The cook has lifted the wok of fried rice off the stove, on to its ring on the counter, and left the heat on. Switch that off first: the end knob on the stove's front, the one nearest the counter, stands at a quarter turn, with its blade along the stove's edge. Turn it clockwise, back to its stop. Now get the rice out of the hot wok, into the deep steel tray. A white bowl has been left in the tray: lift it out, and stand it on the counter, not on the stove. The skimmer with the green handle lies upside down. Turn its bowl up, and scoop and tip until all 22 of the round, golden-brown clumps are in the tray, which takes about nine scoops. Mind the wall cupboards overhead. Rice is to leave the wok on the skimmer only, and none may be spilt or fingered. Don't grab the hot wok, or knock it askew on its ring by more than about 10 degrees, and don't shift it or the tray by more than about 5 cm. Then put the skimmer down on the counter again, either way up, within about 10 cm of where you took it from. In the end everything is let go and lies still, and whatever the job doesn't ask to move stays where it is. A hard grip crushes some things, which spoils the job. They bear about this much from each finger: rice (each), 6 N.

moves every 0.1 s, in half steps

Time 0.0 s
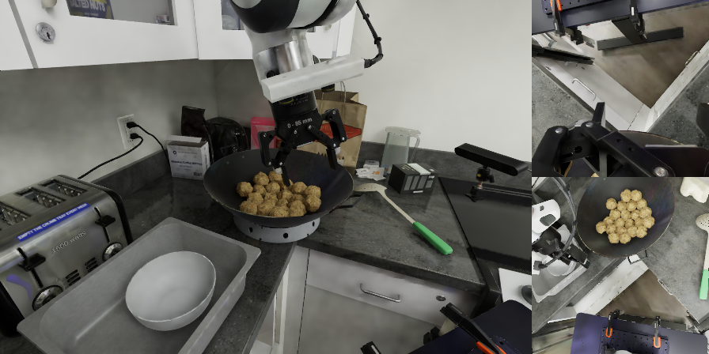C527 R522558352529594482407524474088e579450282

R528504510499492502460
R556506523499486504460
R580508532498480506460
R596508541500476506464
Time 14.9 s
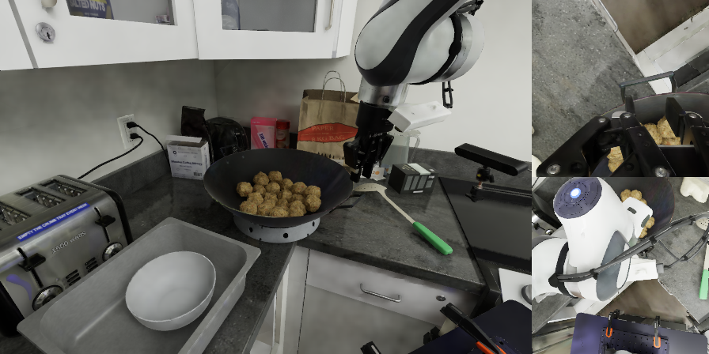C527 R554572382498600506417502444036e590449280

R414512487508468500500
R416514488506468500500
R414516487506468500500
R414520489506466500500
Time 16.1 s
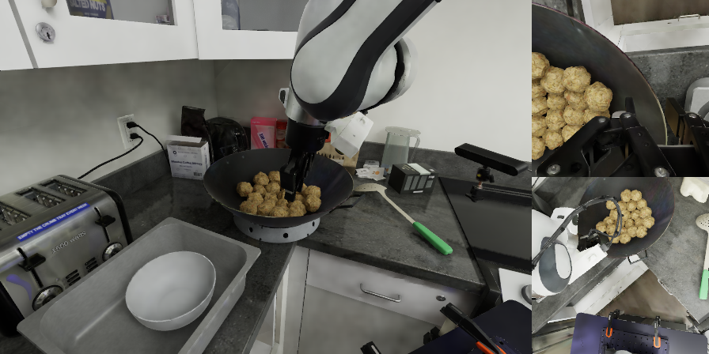C527 R514575368491599514454508412036e584449283

R426532455506474500500
R426530455506474500500
R426532455507474498500
R426532455507472498500
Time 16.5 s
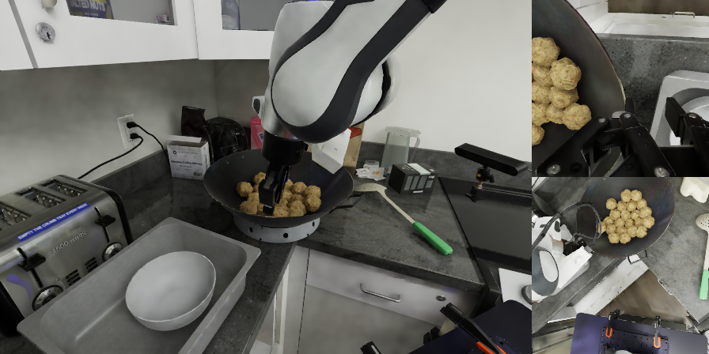C527 R504577361488598515464510407036e582449283

R427532458507472498500
R427532458507472498500
R425532459507472498500
R422530460507472498500
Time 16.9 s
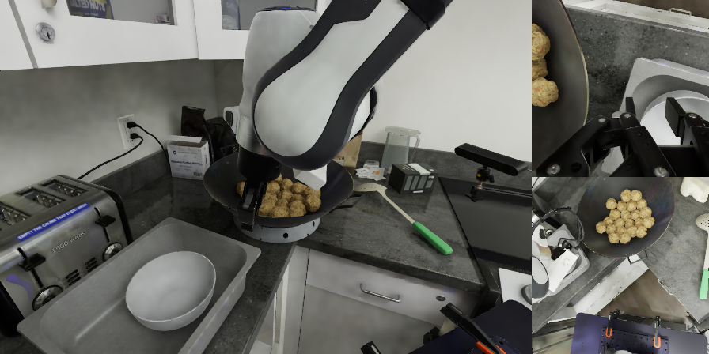C527 R492580351485598517480513403036e577450285

R418530461507472498500
R413530462507472498500
R413530462507474498500
R412534459507476498500
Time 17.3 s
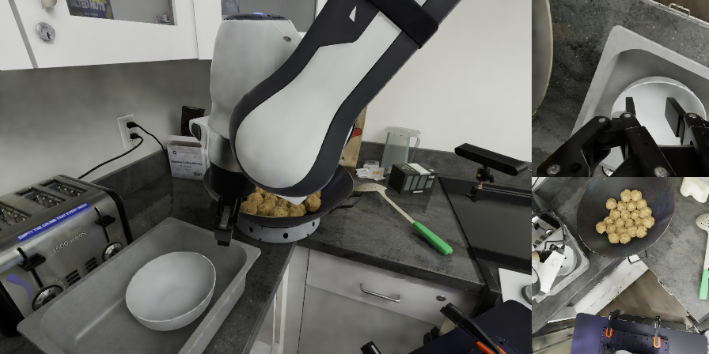C527 R481582343483597518495517402036e573451287

R411536457507476498500
R412536457504478499500
R417544455504482499500
R422552452502486499500
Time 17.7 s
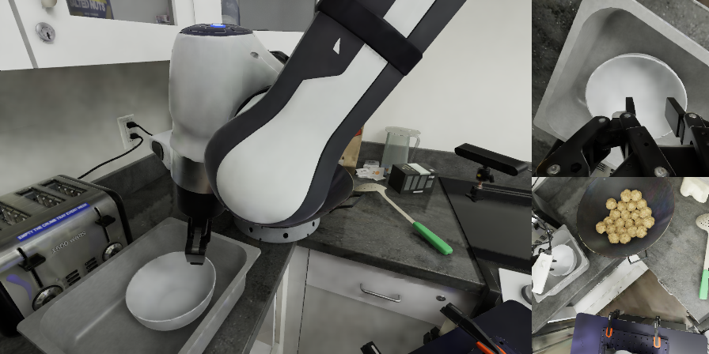C527 R471585336481597518507520402036e568452289

R428558454502490501500
R436562454
R447562461
R457558469
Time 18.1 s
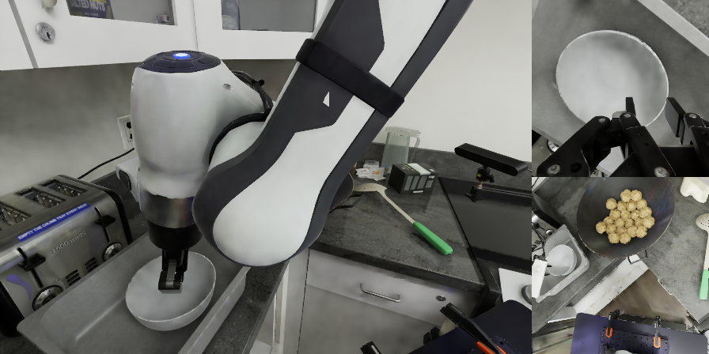C527 R463591327480596518512521403036e561455293

R464550479
R469544487
R473538494
R479530500
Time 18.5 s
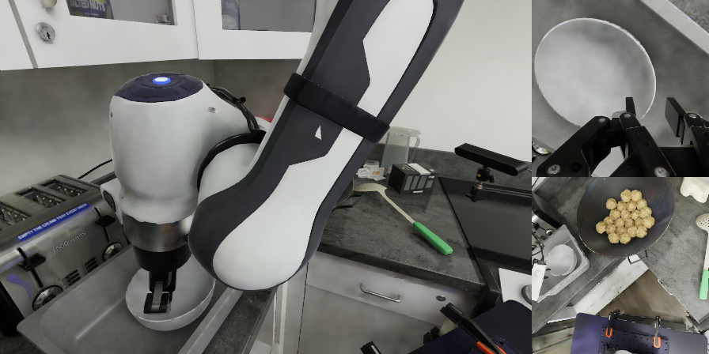C527 R460596322480596517512520403036e556457294

R480528503
R482528503
R483528501
R484530499
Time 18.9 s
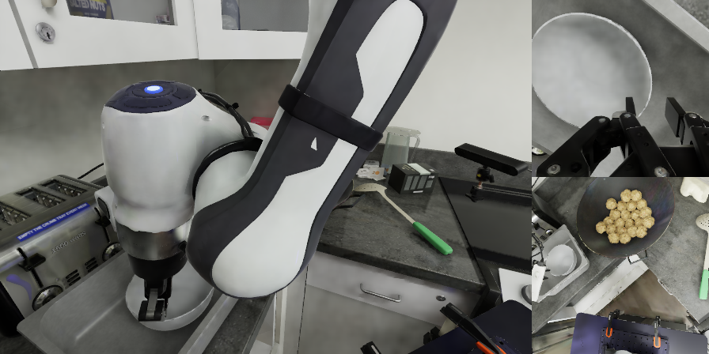C527 R459597320480596517512520403036e554458295

R484530499
R484526504
R488524507
R488520511
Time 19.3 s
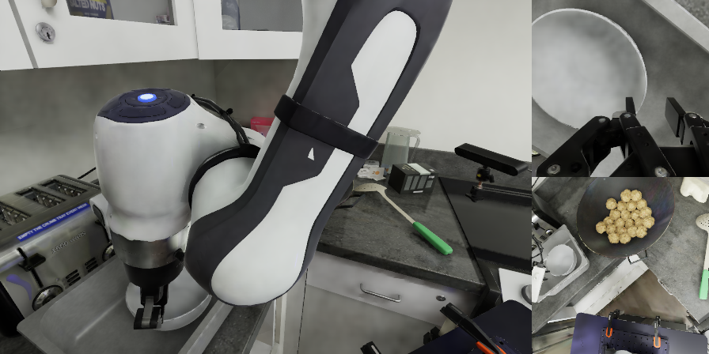C527 R458599318480596517512520403036e552458295

R490518512
R490518512
R492518512
R493516510
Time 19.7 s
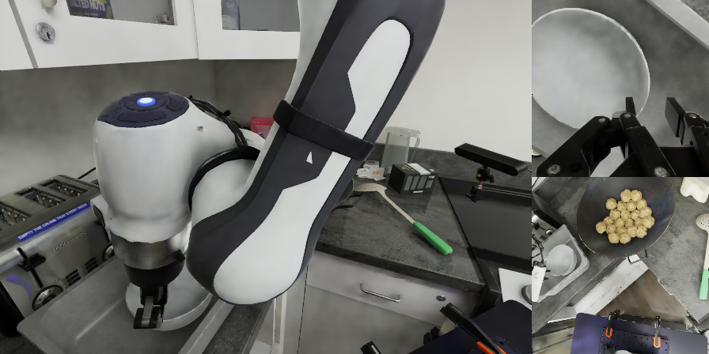C527 R457600319480596518511520403036e551459295

R494514507
R495508503
hold
hold
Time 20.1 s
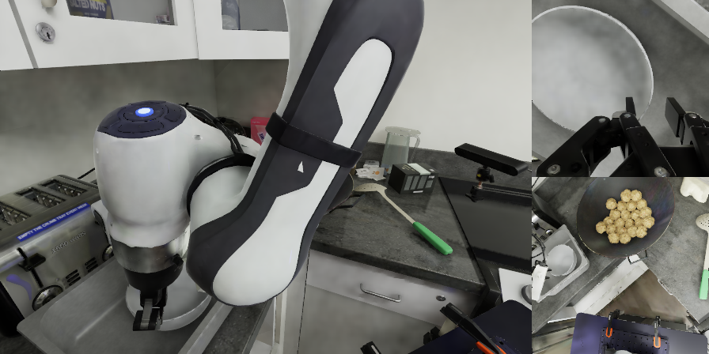C527 R456602320480596518511520403036e549460296

R502494499
R502494499
R504494499
R504494499
R504494499
R504494499
R504496499
R504496499
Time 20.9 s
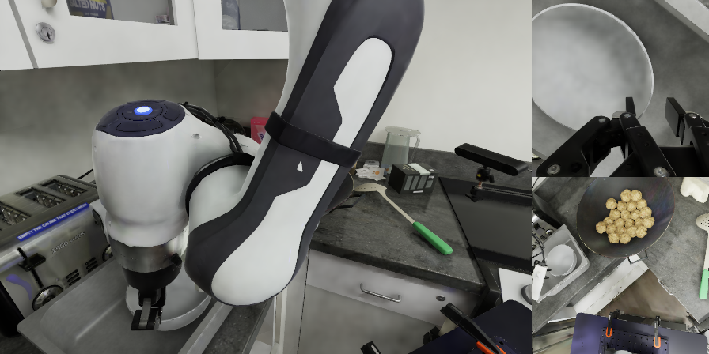C527 R456601320480596518511521403036e550460296

R504498499
R506498500
R506500500
R507500498
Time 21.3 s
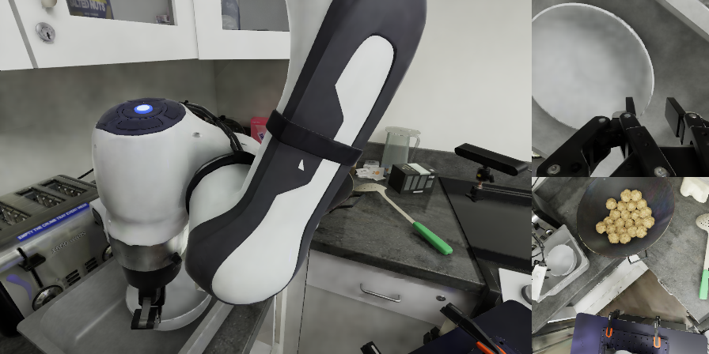C527 R456601320480596518511521403036e550460296

R504500499
hold
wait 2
R505530506
R508560509
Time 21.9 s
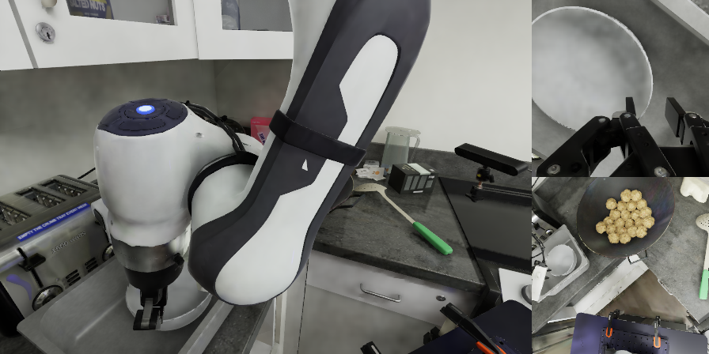C527 R457602320480596519511521403036e550460296

R505560510
R499568504
R489566501
R484550499499498502464
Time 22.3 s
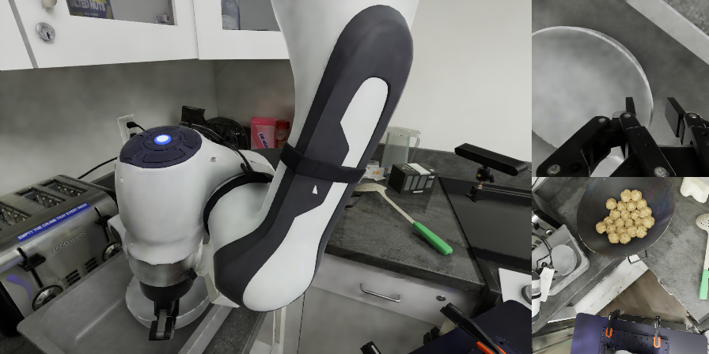C527 R460609321481596519511521403035e546462298

R479536500499498502464
R477522501499500502467
R476516503499500502476
R477514506501500502485
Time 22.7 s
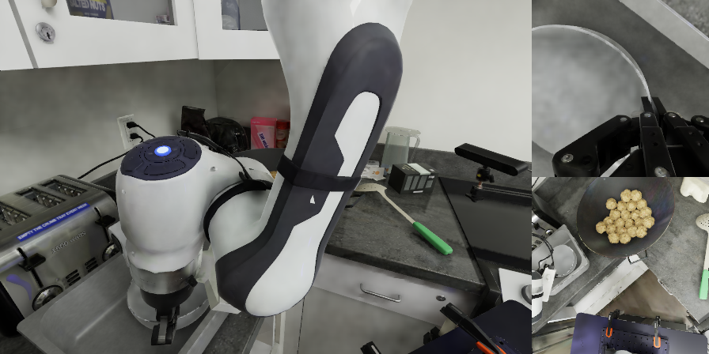C527 R460611321482597518511521403005e544464298

R480514504499500502494
R482514503
R487512502
R494512500
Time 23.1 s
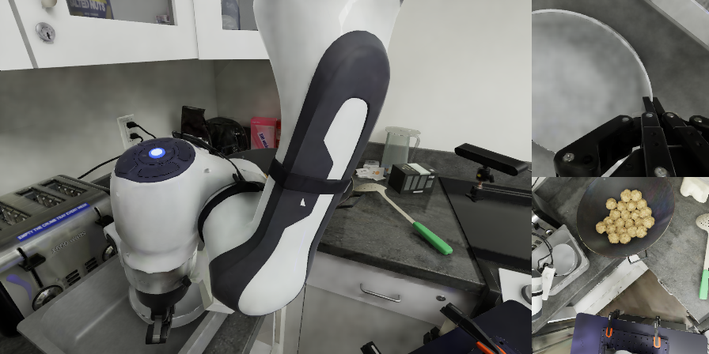C527 R457611321481596519511521403003e543465298

R500510500
R502510499
R504508499
R504508499
R504482499
R504456499
R504422499
